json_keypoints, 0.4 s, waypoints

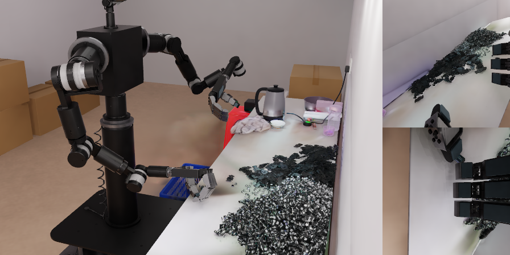R 453 -214 13, 14 -29 -94, -77 57 -29, 12, tips -109 -75 122, -91 -88 116, -66 -104 115, -44 -124 113. L 421 437 234, 94 0 -35, 1 -100 3, 114, tips -112 41 144, -161 175 130, -136 197 130, -109 215 121. Camera 932 -1682 907, -32 88 -34, 94 34 0
{"right": {"points": [436.2, -178.5, 126.8, 465.6, -222.8, 18.1, 441.2, -205.0, 8.8], "thumb": [-108.7, -75.1, 122.0], "index": [-91.0, -88.0, 115.8], "middle": [-65.9, -103.9, 115.3], "ring": [-44.4, -123.9, 112.7]}, "left": {"points": [308.7, 436.7, 276.6, 421.6, 369.7, 235.9, 420.3, 503.6, 232.4], "thumb": [-111.6, 41.5, 144.1], "index": [-161.1, 174.6, 129.8], "middle": [-135.9, 196.8, 129.6], "ring": [-109.2, 215.4, 121.2]}}

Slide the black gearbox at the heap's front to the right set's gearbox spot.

{"right": {"points": [416.6, -156.0, 121.9, 443.8, -200.3, 12.6, 421.0, -181.9, 3.8], "thumb": [-108.8, -74.0, 123.2], "middle": [-65.9, -103.9, 115.2], "ring": [-43.9, -123.2, 112.4]}, "left": {"points": [308.8, 436.8, 276.7, 421.7, 369.9, 236.0, 420.3, 503.8, 232.5], "thumb": [-111.7, 41.4, 144.2], "index": [-160.6, 174.1, 130.0], "middle": [-135.4, 196.2, 130.0], "ring": [-108.6, 214.6, 121.6]}}
